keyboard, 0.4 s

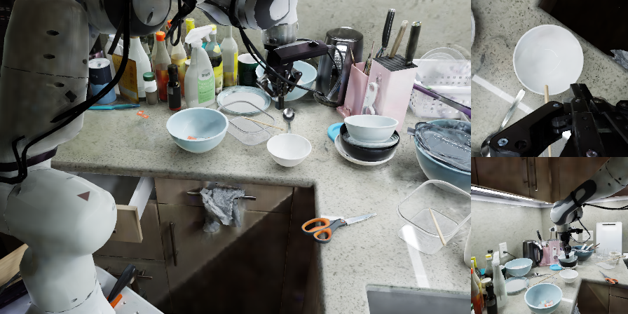R 117 570 994, 7 99 -10, -88 2 -47, 0. Camera 766, 0 60 80, 100 0 0

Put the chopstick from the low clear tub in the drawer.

> a2 f27 w26 i1 q1 j1 z30
